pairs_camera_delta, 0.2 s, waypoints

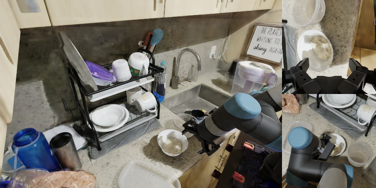R 214 204 624, -25 60 76, 58 72 -38, 85. Camera 637, -1 -85 -53

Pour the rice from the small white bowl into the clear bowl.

position x=+3 y=+6 z=-3 rotation rx=-0.5 ry=+0.4 rz=+0.7
